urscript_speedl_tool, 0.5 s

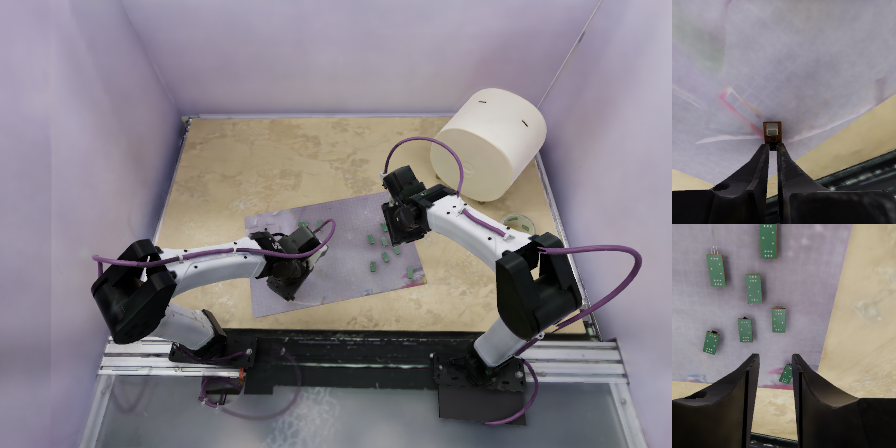R 135 837 420, -10 93 34, 97 1 26, 25. L -145 895 297, 9 99 13, 81 0 -59, 5. Camera 915, -3 87 48, 100 3 0

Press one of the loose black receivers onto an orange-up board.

speedl(in_tool([0.000, 0.000, 0.000, 0.00, 0.00, 0.00]), a=5) # right
rq_move(180) # right
speedl(in_tool([0.010, 0.002, -0.014, -0.03, 0.08, 0.00]), a=5) # left
rq_move(197) # left
